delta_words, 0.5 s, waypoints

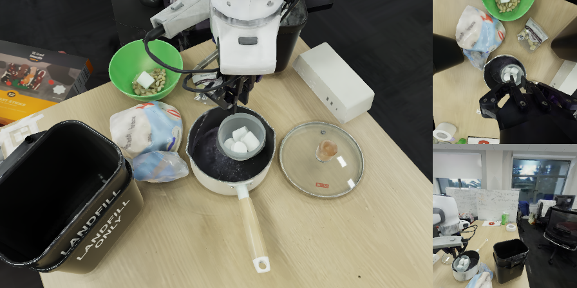R 36 484 326, 0 100 -2, 71 1 71, 27. Camera 632, 0 89 45, 100 0 0

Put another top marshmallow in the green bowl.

R right 25 down 11 near 22 tipaway 1 cw 1 open 1
